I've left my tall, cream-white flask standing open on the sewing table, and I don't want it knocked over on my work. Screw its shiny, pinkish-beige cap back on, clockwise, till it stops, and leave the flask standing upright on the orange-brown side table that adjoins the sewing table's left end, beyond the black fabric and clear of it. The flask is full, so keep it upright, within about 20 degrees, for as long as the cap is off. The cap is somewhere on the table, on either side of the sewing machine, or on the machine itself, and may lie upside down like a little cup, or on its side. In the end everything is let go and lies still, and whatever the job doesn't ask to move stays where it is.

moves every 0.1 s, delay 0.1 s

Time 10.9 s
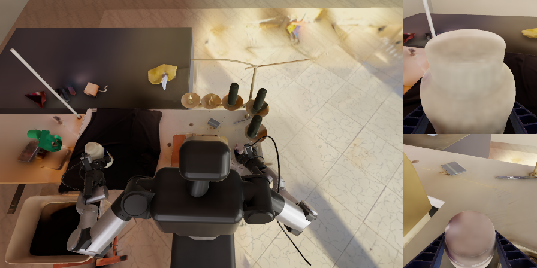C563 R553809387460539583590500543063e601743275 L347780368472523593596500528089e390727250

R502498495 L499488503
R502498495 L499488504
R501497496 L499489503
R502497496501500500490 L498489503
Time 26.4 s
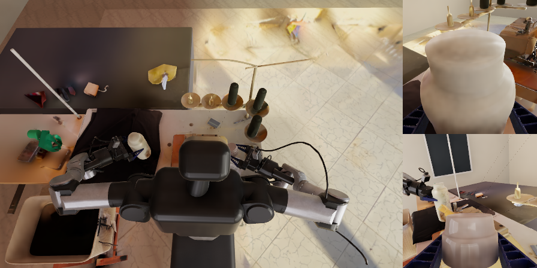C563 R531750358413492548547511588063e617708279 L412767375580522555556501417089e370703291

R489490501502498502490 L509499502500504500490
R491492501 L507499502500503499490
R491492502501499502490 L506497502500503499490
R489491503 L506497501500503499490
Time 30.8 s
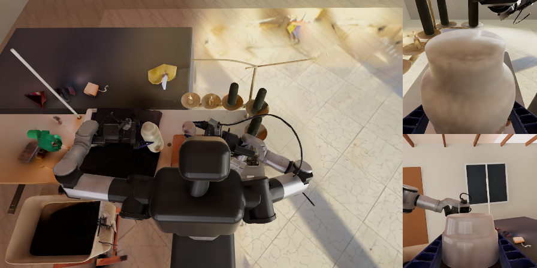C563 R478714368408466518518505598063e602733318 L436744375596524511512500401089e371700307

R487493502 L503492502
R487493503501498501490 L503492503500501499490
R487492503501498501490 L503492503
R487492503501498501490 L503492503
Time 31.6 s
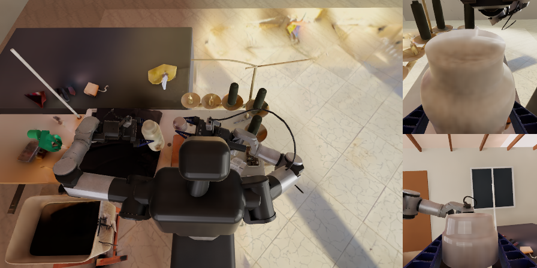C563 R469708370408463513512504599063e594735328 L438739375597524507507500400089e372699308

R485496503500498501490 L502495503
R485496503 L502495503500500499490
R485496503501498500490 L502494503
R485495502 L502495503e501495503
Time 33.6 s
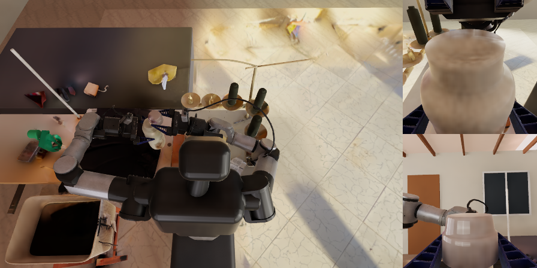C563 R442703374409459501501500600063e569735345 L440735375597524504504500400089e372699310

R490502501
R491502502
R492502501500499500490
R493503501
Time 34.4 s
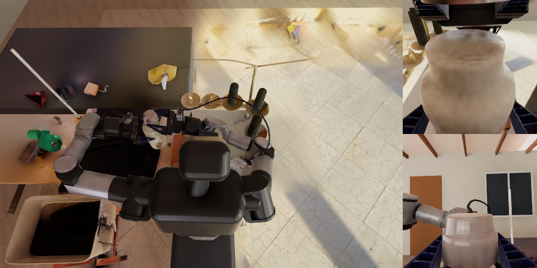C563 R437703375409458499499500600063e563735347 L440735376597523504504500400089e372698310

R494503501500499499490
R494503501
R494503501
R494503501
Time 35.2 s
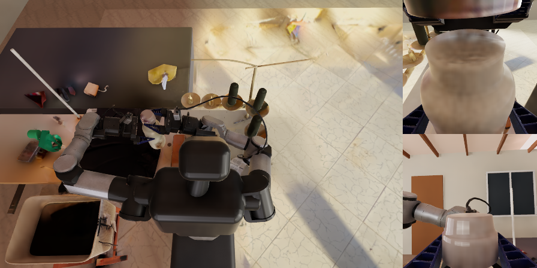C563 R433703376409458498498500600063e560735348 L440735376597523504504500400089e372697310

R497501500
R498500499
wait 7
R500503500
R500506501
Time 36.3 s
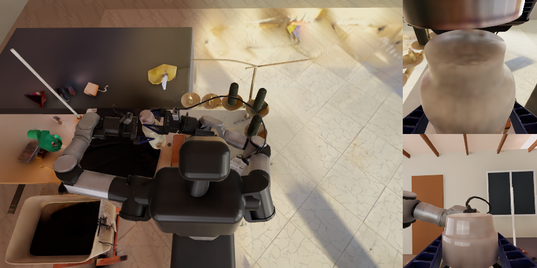C563 R432704376409458498498500600063e559735348 L440735376597523504504500400089e372697310

R501507501
R501507500
R501507500
R501507501
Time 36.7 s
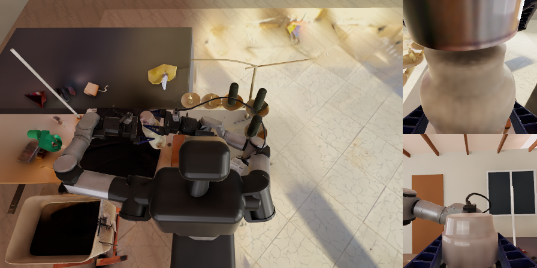C563 R432706376409458498498500600063e558736347 L440735376597523504504500400089e372697310

R501506501
R501504501
R501504501
R501505501
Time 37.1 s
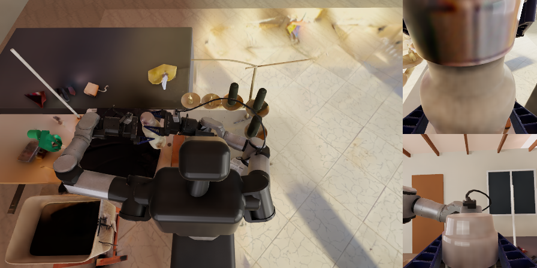C563 R432708376409458498497500600063e558737347 L440735376597523504504500400089e372697310

R501506501
R501505501
R501505501
R501505501
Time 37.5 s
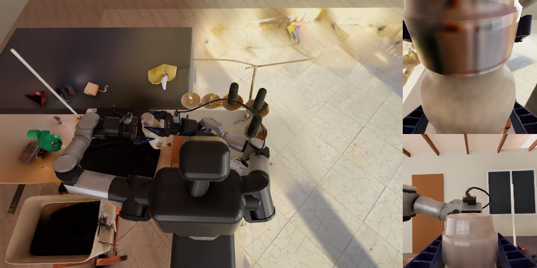C563 R432710376409458498497500600063e558737346 L440735376597523504504500400089e372697310

R501506501
R501506501
R501505501
R501503501
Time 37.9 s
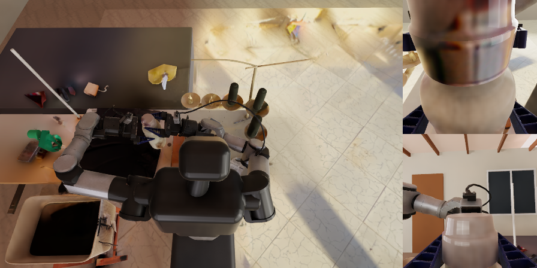C563 R432711376409458498497500600063e558738346 L440735376597523504504500400089e372697310

R501502501
hold
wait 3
R501500501500500500525
R501500500500500500525
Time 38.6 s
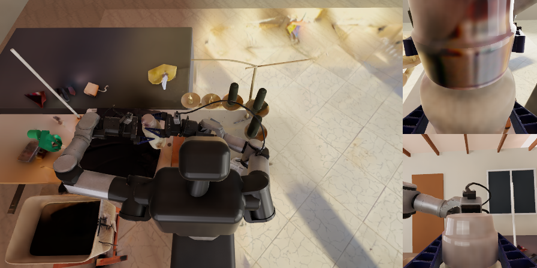C563 R432712376409458498497500600063e558738346 L440735376597523504504500400089e372697310

R500500500500500500520
hold
hold
hold
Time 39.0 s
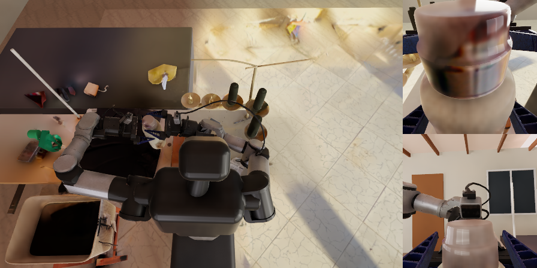C563 R432712376409458498497500600087e558738346 L440735376597523504504500400089e372698310

hold
R500506499501498497500 L500505499
R500511499502497494500 L500511499
R500514499502496492500 L500515498
R500515497502496492500 L499515499
R500515498503496492500 L499515499500501500490
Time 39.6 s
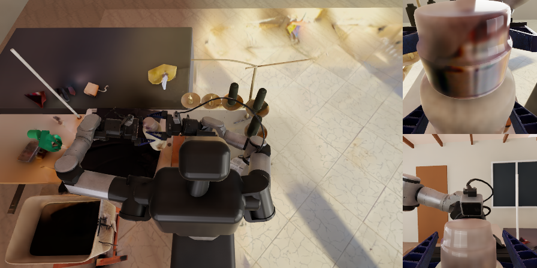C563 R432717375406466493493499600087e559734348 L440739375597523504504501400089e372700310

R500515497502495492500 L499515499
R500515498502496492500 L500513499
R500515498503496492500 L500513499
R500515498502495492500 L500515498
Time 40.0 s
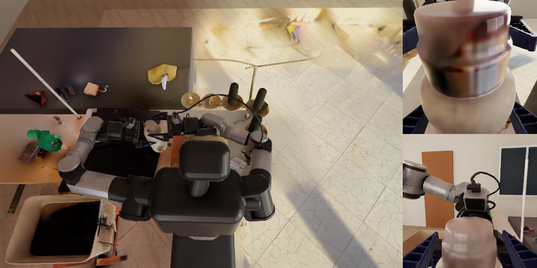C563 R432723374404477486487497599087e560728352 L440745375597523503503501400089e373703311

R500515498502496492500 L499515498
R500509499502498495500 L499509499
R500509499501497495500 L500509499500501500490
R500513498501496493500 L500512499
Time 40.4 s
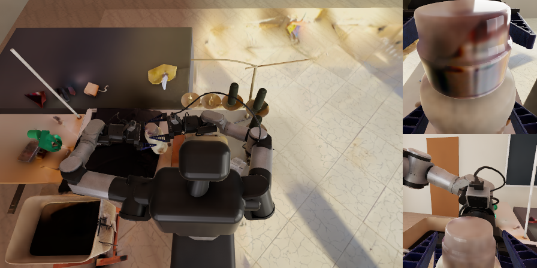C563 R432728374403486481481496598087e559723354 L440750374597523503503501400089e373706311

R500515499503496492500 L500514498
R500515498503496492500 L500513498
R500509499501498495500 L500508498
R500509498501497495495 L499509499
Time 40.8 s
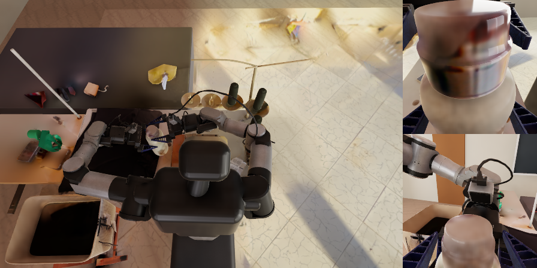C563 R433733373403497476476495597087e557718356 L440755373597523502502501400089e374710312

R500513498502496493495 L499512499
R499515498502496492500 L500515497500501500490
R500515497502496492500 L500514497e503505507
R500509498501497496500 L500508499e502500506
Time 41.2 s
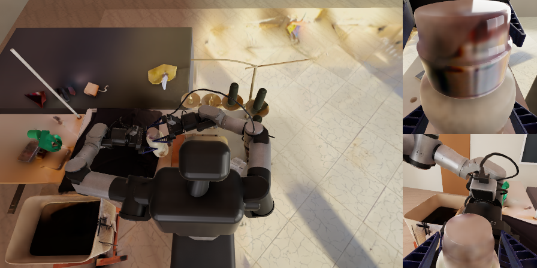C563 R433739373405507471470496595082e555714357 L440760373597523502502501400089e374712313

R499509498501497496500 L500507500
R499512497502496493500 L500509500500501500490
R500512497502496493500 L500512498
R500511498502497494500 L500510498
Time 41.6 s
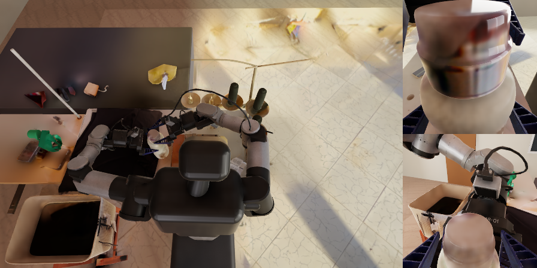C563 R433743372407515467466496594082e551712358 L440764372597523501501501400089e375714314

R500512498501497494500 L500509499
R499509498501497495500 L500509498
R499509499501497496500 L500508498
R500508498501498496500 L500507498
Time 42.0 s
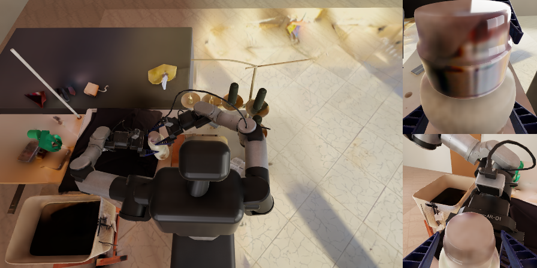C563 R433747371410523463462497592082e548709358 L440768372597523501501501400089e376717315

R500507498501498496500 L500507498
R500506498501498496500 L500506498
R499506499501498497500 L500505498
R499505499501498497500 L500505498500502500490e502499506
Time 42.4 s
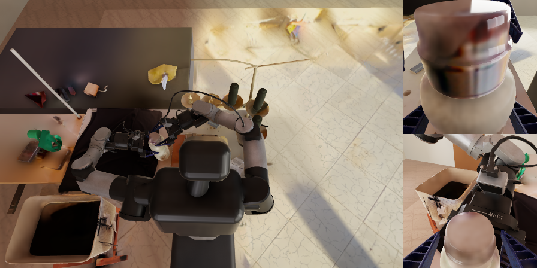C563 R433750371412527461459498591082e545708358 L440770372597523501501501400089e377718315

R499505499501498497500 L500505498e502499506
R500505498500499497500 L501503499
R500506498500499497500 L501503499
R500503499 L501502499
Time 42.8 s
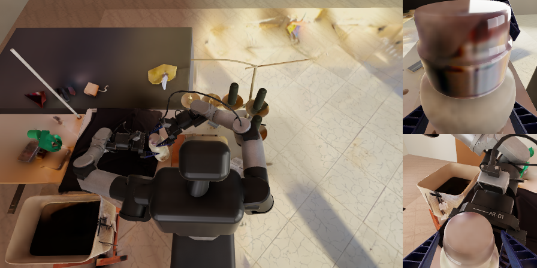C563 R433752371414532460457499590082e543708358 L440773372597524500500501400089e377719317

R499503498501499499500 L500502499
R500504498501498498500 L500503498
R499505498500498497500 L500505498
R499505499500499497500 L500505498
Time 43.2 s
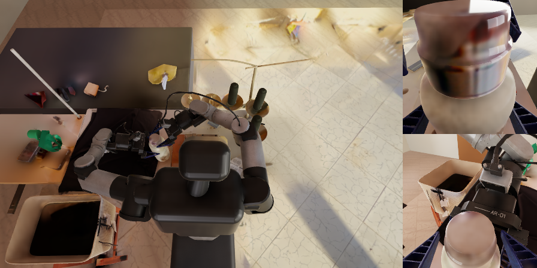C563 R433754371416534459456499590082e541707358 L440774372597523500500501400089e378719317

R500505499501499497500 L500505498
R500505498501498498500 L500504498
R499503498 L501502498
L501500498
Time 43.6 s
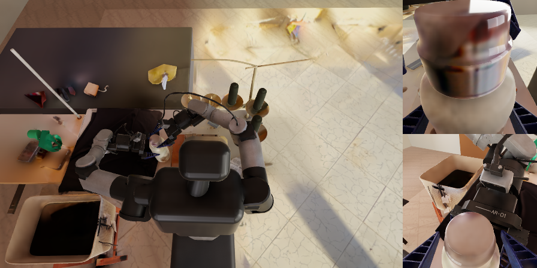C563 R433755370417537458454500589082e539707358 L440776371597523500500501400089e378721317

hold
hold
hold
hold
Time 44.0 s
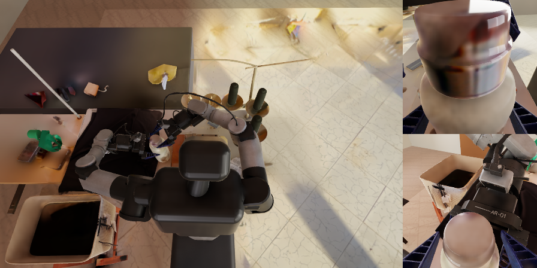C563 R433755370417537457454500589082e538707358 L440776371597523500500501400089e378721317

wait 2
R501502500500500499495
R501503500500500500495
R501504500500500500493
R501505500500500500495
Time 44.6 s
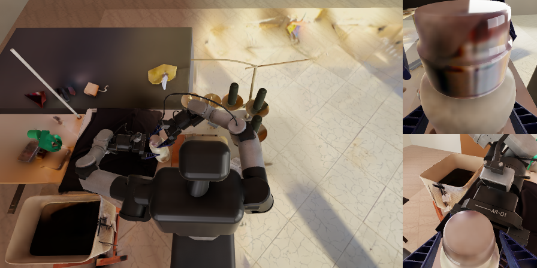C563 R433756370418538457454500589077e538707358 L440776371597523500499501400089e378721317

R501503500499500500493
R500501500499500500493
R500500500500501500493
R500500500500501500493
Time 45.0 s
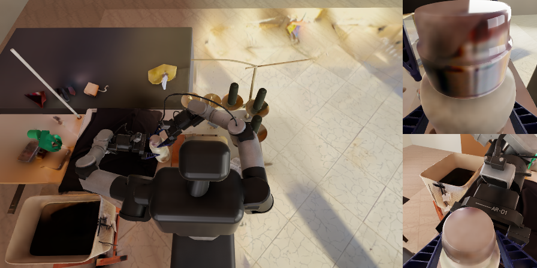C563 R434757370418537457454500589068e538708357 L440776371597523500499501400089e378721317

R501500501499500500493
R500500501500500500493
R500500501500501500495
R500500501500501500495
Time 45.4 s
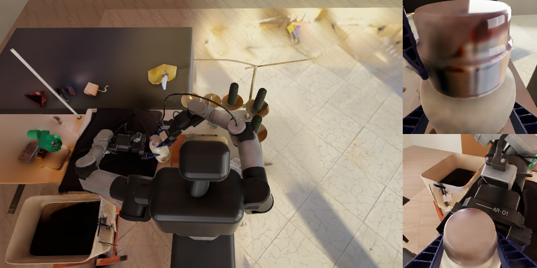C563 R434757370418537457453500589064e538708357 L440776371597523500499501400089e378721317

R500500501500500500506
hold
hold
hold
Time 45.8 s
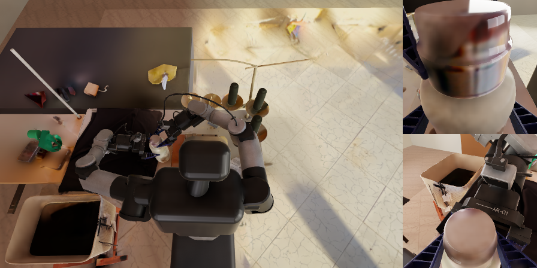C563 R434757370418537457454500589064e539708358 L440776371597523500499501400089e378720317

R500500501500504500500 L500500501500495500490
R500500501500509500500 L500500501500490500490
R501500499500512500500 L500500500500485499490
R501500499500514500500 L500500500500482499490
